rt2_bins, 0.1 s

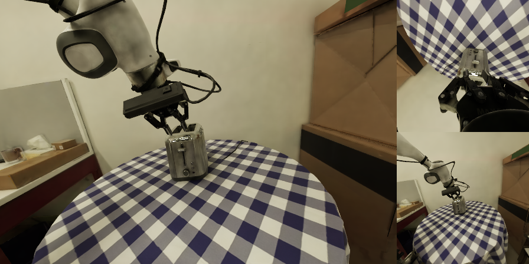R 649 -86 228, 46 -1 -89, -31 93 -17, 46. Camera 247 -313 336, 90 34 -27, 32 -94 -14

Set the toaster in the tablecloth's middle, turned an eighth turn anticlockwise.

0 139 130 134 131 134 127 122
